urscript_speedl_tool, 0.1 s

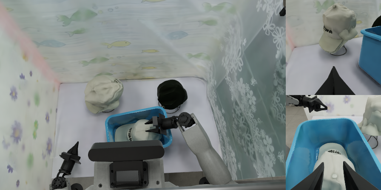R 28 1189 281, -88 48 -6, -7 -1 100, 35. L -340 1253 207, 29 11 95, 96 1 -29, 0. Camera 1408, 0 93 36, 100 0 0

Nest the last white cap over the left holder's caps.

speedl(in_tool([-0.002, 0.000, -0.006, 0.00, -0.03, -0.01]), a=5) # right
rq_move(152) # right
speedl(in_tool([0.000, 0.000, 0.000, 0.00, 0.00, 0.00]), a=5) # left
rq_move(255) # left
